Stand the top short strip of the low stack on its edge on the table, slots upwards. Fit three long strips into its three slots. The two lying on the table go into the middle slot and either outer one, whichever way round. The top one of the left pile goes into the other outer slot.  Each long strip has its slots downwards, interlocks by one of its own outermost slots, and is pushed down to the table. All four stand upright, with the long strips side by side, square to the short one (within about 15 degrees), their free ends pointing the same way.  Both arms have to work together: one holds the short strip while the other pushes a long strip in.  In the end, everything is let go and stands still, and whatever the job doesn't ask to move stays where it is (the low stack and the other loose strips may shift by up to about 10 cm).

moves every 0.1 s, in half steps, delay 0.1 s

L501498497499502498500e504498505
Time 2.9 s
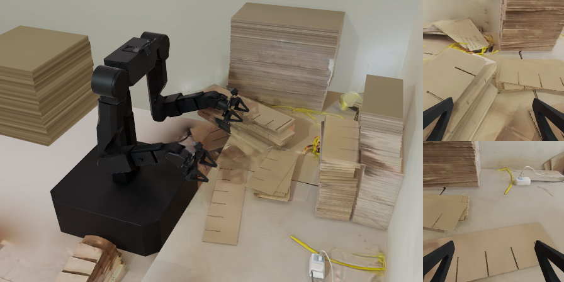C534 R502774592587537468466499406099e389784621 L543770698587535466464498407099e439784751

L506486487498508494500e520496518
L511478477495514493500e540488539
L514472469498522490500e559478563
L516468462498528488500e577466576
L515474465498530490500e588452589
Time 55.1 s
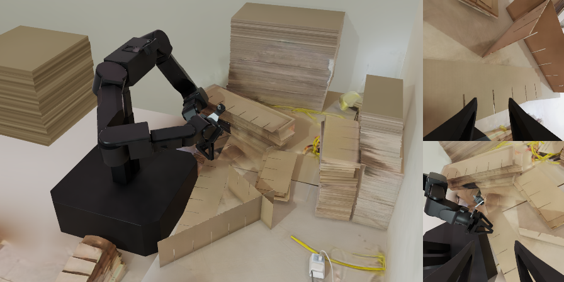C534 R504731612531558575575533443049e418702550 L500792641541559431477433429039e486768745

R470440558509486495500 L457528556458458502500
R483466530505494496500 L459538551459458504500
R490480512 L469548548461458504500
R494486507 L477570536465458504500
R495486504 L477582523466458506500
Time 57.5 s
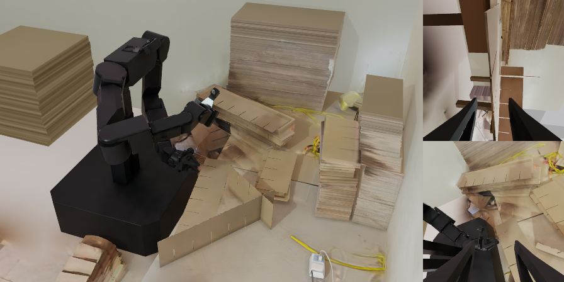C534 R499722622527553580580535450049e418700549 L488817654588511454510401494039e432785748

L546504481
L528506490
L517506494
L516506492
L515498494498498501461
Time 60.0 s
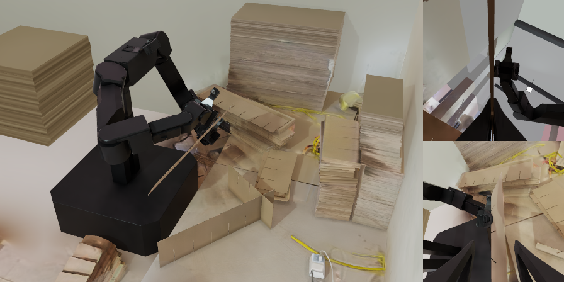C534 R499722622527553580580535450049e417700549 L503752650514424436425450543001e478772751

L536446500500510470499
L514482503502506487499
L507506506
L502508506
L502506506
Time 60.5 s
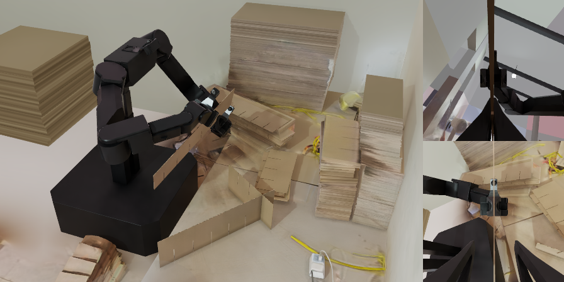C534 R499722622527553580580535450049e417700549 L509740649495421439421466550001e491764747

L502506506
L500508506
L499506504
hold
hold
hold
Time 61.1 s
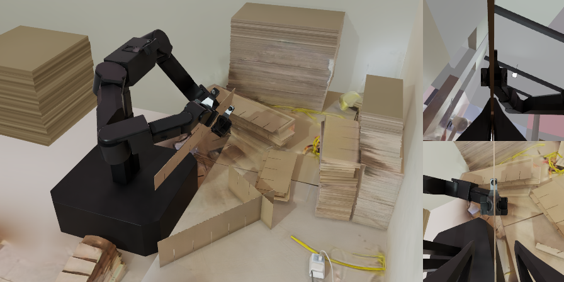C534 R499722622527553580580535450049e418700549 L509741649495422438420466550001e491764748

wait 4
R508510516
R514518533
R514532555
R514542574500492500500
R506538562501492502500
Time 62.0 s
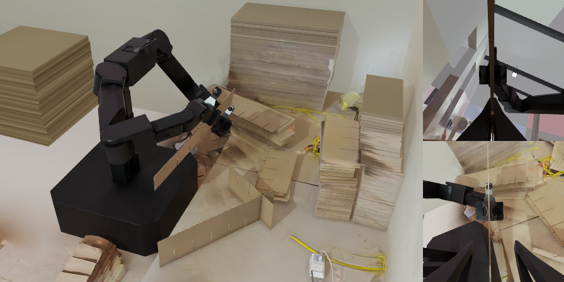C534 R503723626532553579579531447049e420701550 L509741649495422438420466550001e491764748

R499536543502494506500
R500530528502496506500
R500528528502496506500
R497526522501496504460
R495520515501496504460
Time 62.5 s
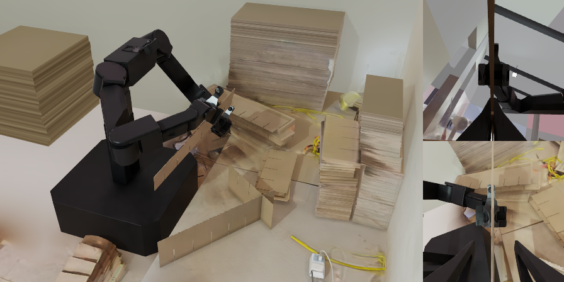C534 R505726632530553579580531449042e426703552 L509741649495422438420466550001e491764748

R495516510499498504465
R495514508502498506486
R494512507
R497514503
R497514503 L501502502500500500539
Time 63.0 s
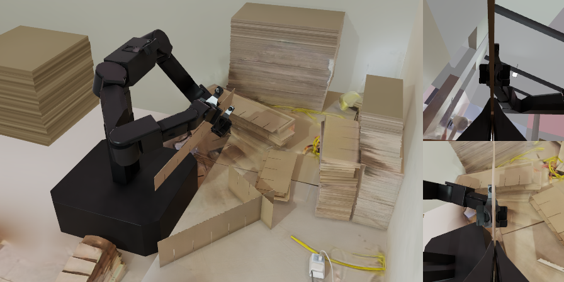C534 R504726633530553579580531449002e426703552 L509741649495422437420466550001e491764748

R499514503 L501502502500500500539
R494500489 L503518514500500500529
R488484474 L503534526500498500509
R497480450494504502499 L512554521513490500500
R506480436491508499499 L518558515521484499500
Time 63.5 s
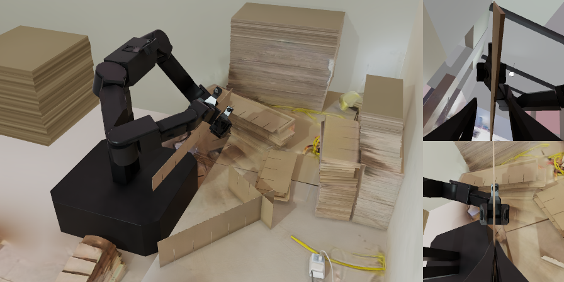C534 R501726631526554580580534451001e424703551 L507744652493422438421466551039e490764750

R524488432489514500499 L518556496533478492500
R532508431487518500499 L513554478545472488500
R533516434485516501499 L501544474546474487500
R532520435486516503499 L493534469545474488500
R533518434485518501499 L488532462545476488500
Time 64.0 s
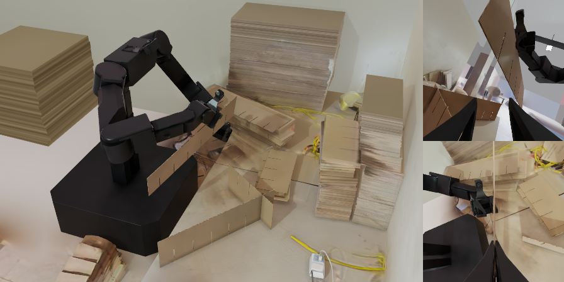C534 R505725617533562571576527441001e420699550 L513762647507453412410460515039e486765758

R533522433484518502499 L481532460545478488500
R531522433484516502499 L490530457545476488500
R531522433486516503499 L493528451544476486500
R529522434486516503499 L502522435544476486500
R531524433484516502499 L504516418541476489500
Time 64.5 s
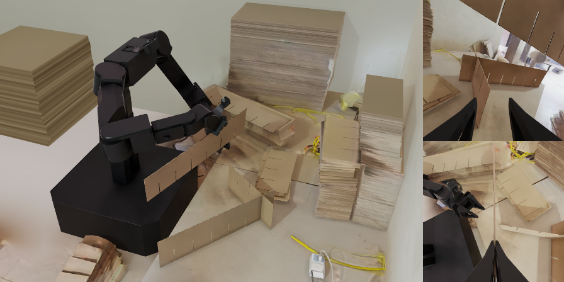C534 R512728603541570558569518430001e419698550 L516777638530500405408475471039e483767757

R529524434484516502499 L517512402541478489500
R530524436486516503499 L540506394540478487500
R529524438486516503499 L546510411530482489500
R530524438484516504499 L533532434521488494500
R528528443486514503499 L518550468514494497500
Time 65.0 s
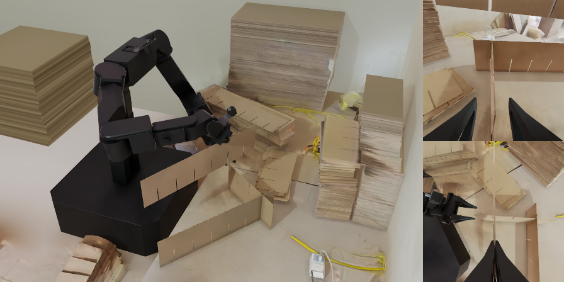C534 R517733588547578542560507420001e420697550 L523782618548527417414497449039e488768734

R530532448488512502499 L510560486508496499500
R523552470492508503499 L506536493502498499460
R517568487497506503499 L497516492501500502460
R506576500 L493504492501500502476
R499586504501500508499 L493504492
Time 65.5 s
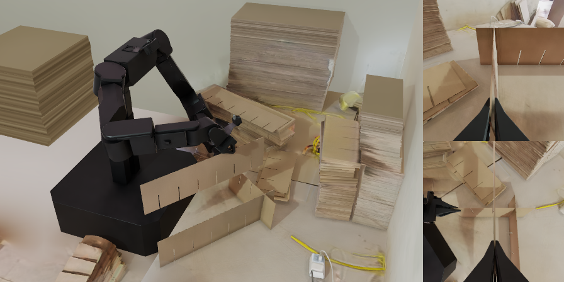C534 R522739578552580531553498415001e421697550 L526790616551531420415501447002e488768730

R499560504501500508499 L491504493
R501536504500500506499 L492506495
R504520505 L492506495
R504522505 L492506495
R502520506 L492506495
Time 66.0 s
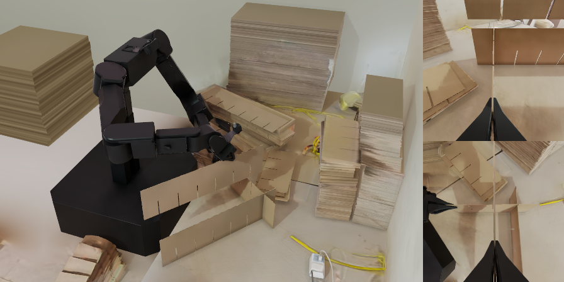C534 R522746578551581530552498415001e422700550 L526790616551531419415501447001e488768730

R503520508 L492506495
R499520504 L492506495
R498516501 L494504496
R499508498 L497504497
L497504499
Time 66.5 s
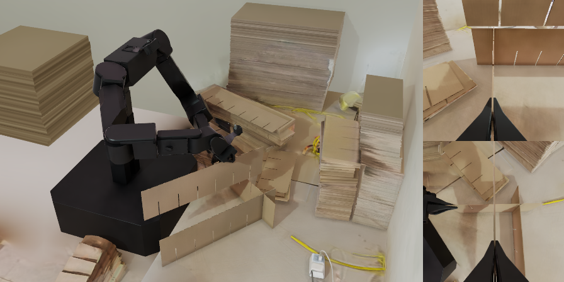C534 R522748579550581530553500415001e423701551 L526790616551531420416500446001e488768729

L497504499
L500504500
L500504500
L500504500
L500504500
L501504502
L501504502
L501504502
R507508502502498499499 L501504502
R514516503503498497499 L501504502
R511534502 L501504502
R503544501
R497550499
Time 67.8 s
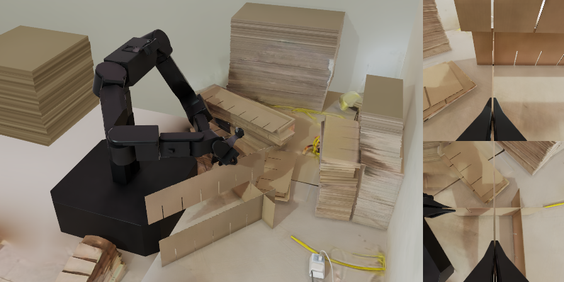C534 R524752579551580532553499415001e425703551 L525790615551531420416500446001e488768729

R499550498
R500546500
R500542500
R500522500
R499506498
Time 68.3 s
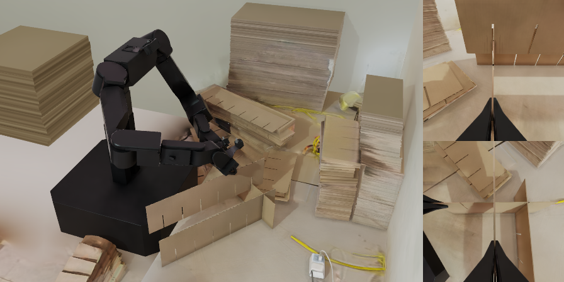C534 R524764579550580532553500415001e426707552 L525790615551530420416500447001e488768729

R501496497
R501496497
R501496497
R502496499
R500496500
R500496500
hold
R500496500
R500496500
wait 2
R501504497
R501514496500498500499
R498528494
R500544494
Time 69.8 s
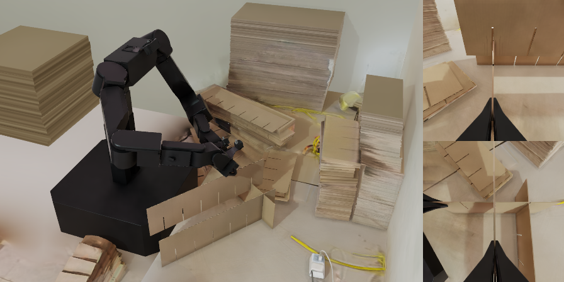C534 R524765579551580532554499416001e426708552 L525790615551530420415500447001e488768729

R496558499
R497562503
R497572503
R498584501
R495584504
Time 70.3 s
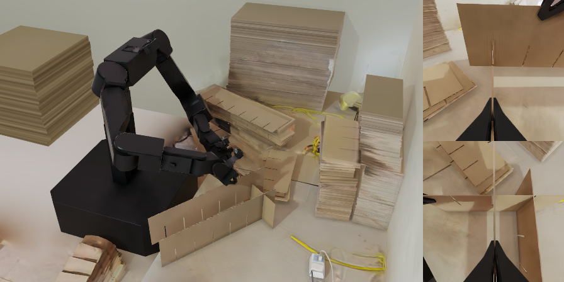C534 R525776578552579532554498416001e428712554 L525790615551530420415500447001e488768729

R494574502
R497552499
R497542499
R498528501
R497520503
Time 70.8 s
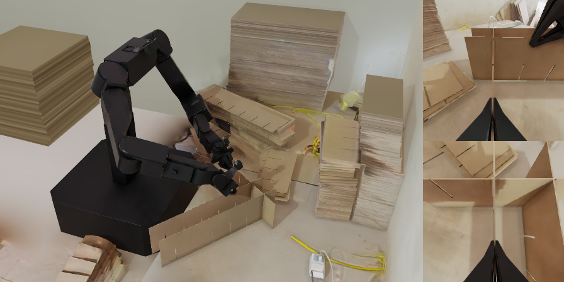C534 R525787578551580532554499416002e431717556 L525790615551530419415500447001e488768729

R496512501499500503529 L500500500500500500529
R494510502499500503529 L500500500500500500529
R486488497501498502521 L490484519497500499521
R476466494 L482456532493500498500
R471438489 L473446555486496497511
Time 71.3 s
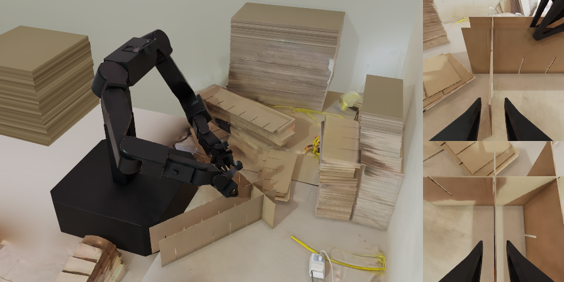C534 R523788579550581532555500416029e430716556 L523794618550535421416500446029e486770731

R467424485 L467446567482492496510
R474398512507492495521 L468444582466478500506
R478386538515488494521 L477436594451466501500
R474382567519482495511 L482440602446460503500
R467382584522478496500 L491442608444458504500
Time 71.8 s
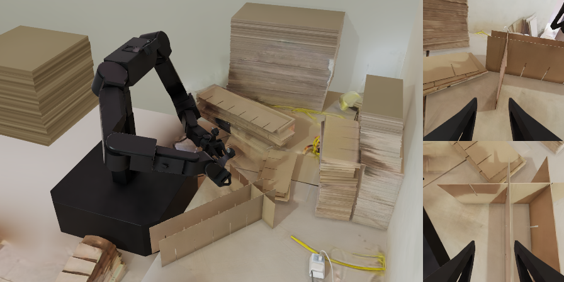C534 R515770582546579541558509419048e421709551 L515788637565517426427486433039e472776746

R466378593523478494500 L498442610444456505500
R466378593523478494500 L500442611446454505500
R463380592524476495500 L499444613444454504500
R463380590524476495500 L496446612442454504500
R464384588521478494500 L498448616444452504500
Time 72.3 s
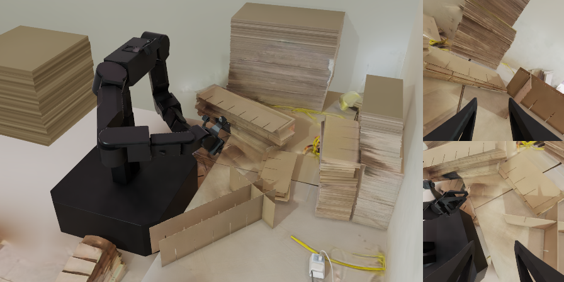C534 R506743605536565567571527435049e417703549 L512783664588494453457450425039e445781758

R463388584519480495500 L502450621445452501500
R468414565516484496500 L504456628445452501500
R477436549511486494500 L506464634446452503500
R486466526506492498500 L507470640448450502500
R494482513 L506472645449450500500
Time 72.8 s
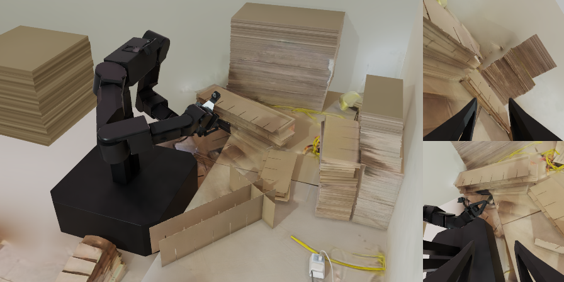C534 R500724620528554580578535449049e417699549 L509780693599488496488417446039e421780761

R498488507 L506476651449450500500
R498488507 L505480654449450500500
R498488507 L504478650451450499500
R498490507 L502476646452450498500
R498490507 L504472616464460496500
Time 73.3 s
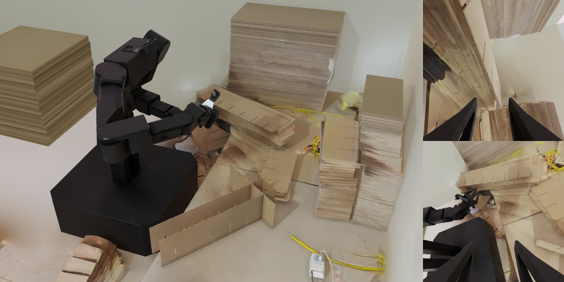C534 R499723620527553580579535450049e417699549 L509782728593504537509401488039e406777761

R499494504 L504468586476472494500e489496500
R499496503 L502472546486484492500e499498504
L503468525497492492500
L504472516500496494500
L506470515499496492500
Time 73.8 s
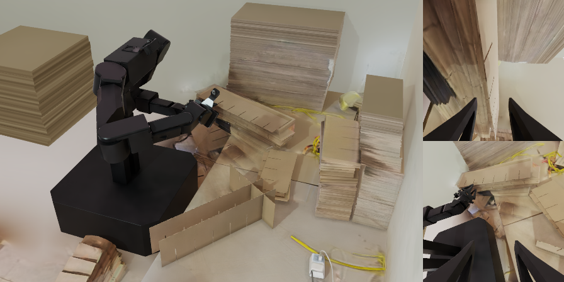C534 R499722621527553580579535450049e417698549 L508782740586511550511401504039e402776760

L506472515499496492500
L506472515499496492500
L504478511500496494500
L504486505
L503492503
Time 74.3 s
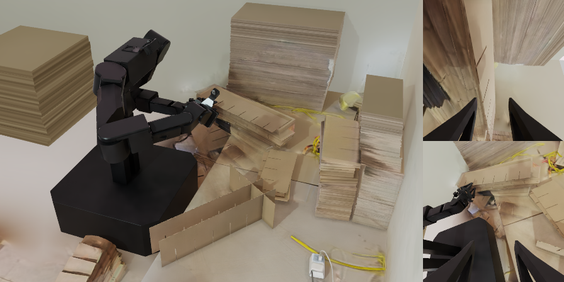C534 R499722621527553580579535450049e417698549 L509780741585509551508400505039e402776760

L501496502
hold
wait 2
L508516505
L515532512
L530544523
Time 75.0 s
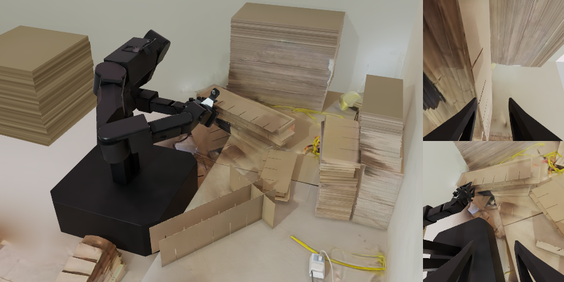C534 R499722621527553580579535450049e417698549 L509779742585507552505400505039e402776761

L543548525502502506500
L538528522
L527520516
L516518509
L518516508
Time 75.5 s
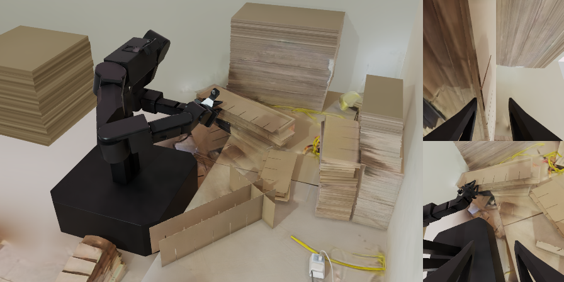C534 R499722621527553580579535450049e417698549 L516783747586507551505400504039e407776763

L512514504499500504461
L504512501499500504461
L499510496499500503476
L497508497
L496508495
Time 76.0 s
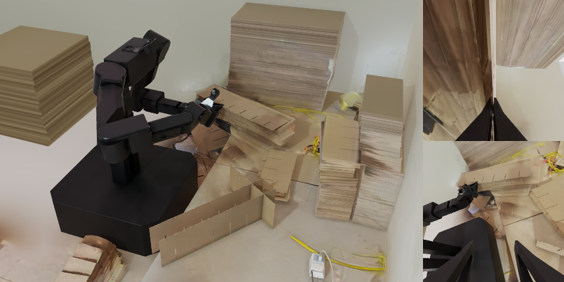C534 R499722621527553580579535450049e417698549 L518784748586507551506400504001e409777764

L496508495
L495488491500500500500
L491464488503500497499
L490442467506506487499
L488434451505514479499
L488452409507530472499
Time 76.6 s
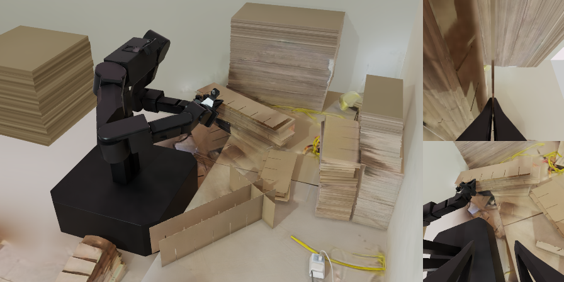C534 R499722621527553580579535450049e417698549 L517775746586499551499400500001e409777764

L487470383511542466499
L489498366512548468499
L493514364514548469499
L496516361516548469499
L498506362515548467499e587516498
